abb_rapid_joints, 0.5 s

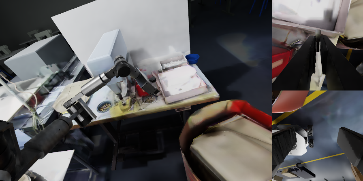R joints 147 -62 -57 -105 21 149 -1, 501 -442 17, -21 2 -98, 0 -100 -2, 72. L joints -8 48 -44 -78 -58 80 -5, 829 294 92, 37 -25 -90, -68 -72 -8, 8. Base. Head 30 44. Camera 329 20 590, 61 50 -62, 42 -86 -28
T_ROB_R: MoveAbsJ [146.6,-61.8,-57.0,-105.2,20.9,148.7,-0.5], vmax, fine, tool0;
T_ROB_R: g_MoveTo 71.8;
T_ROB_L: MoveAbsJ [-8.0,47.8,-43.7,-77.8,-57.9,79.6,-4.6], vmax, fine, tool0;
T_ROB_L: g_MoveTo 7.6;
Set_base [0.0,0.0,0.0];
Set_head [30.0,44.1];

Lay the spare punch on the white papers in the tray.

T_ROB_L: MoveAbsJ [-11.2,61.5,-51.8,-55.8,-48.8,72.0,2.1], vmax, fine, tool0;
T_ROB_L: g_MoveTo 2.4;
Set_base [0.0,0.0,0.1];
